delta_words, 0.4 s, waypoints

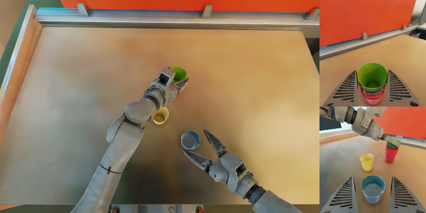R 156 678 117, -53 50 68, 79 0 61, 103. L 94 661 396, 45 50 74, 85 2 -53, 84. Base. Camera 803, 3 93 36, 100 -3 0

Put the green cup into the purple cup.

R down 1 cw 1 open 1 L up 8 near 4 tipaway 0 open 21 B500500500
